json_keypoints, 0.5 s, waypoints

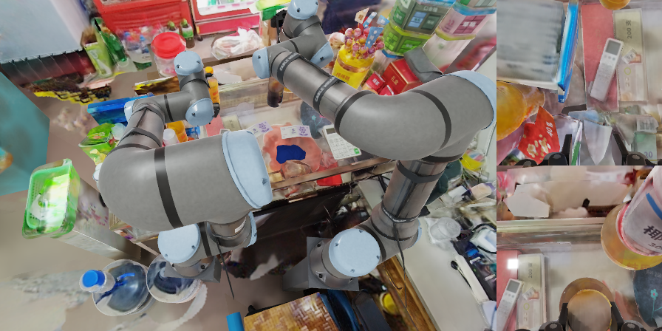R 674 -26 270, 32 10 -94, 30 -96 0, 39. L 454 247 176, 12 2 -99, 28 -96 2, 41. Camera -147 47 994, 46 2 -89, 7 -100 1
{"right": {"points": [634.8, -38.0, 382.6, 664.9, 2.4, 269.8, 682.3, -53.8, 269.6]}, "left": {"points": [440.1, 245.1, 295.4, 462.5, 218.2, 176.6, 445.3, 276.3, 175.7]}}

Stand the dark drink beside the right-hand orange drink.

{"right": {"points": [684.8, 127.9, 362.1, 720.6, 150.7, 249.5, 727.0, 131.8, 249.4]}, "left": {"points": [350.2, 244.3, 204.5, 359.9, 221.1, 84.4, 340.4, 267.6, 84.5]}}
